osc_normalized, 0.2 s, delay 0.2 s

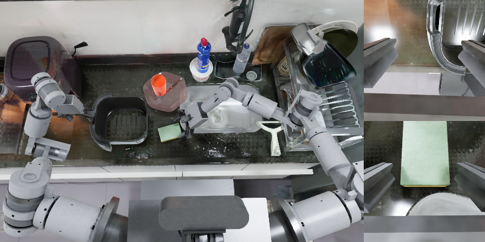R 395 53 40, -15 54 -83, 96 27 0, 74. L 392 468 205, -1 -1 -100, -1 -100 1, 74. Camera -14 37 1298, 34 0 -94, -1 -100 0

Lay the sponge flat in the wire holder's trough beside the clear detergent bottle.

[-0.001, 0.005, -0.045, 0.003, -0.002, -0.001, -1.00, 0.000, 0.000, 0.000, 0.000, 0.000, 0.000, -0.99]
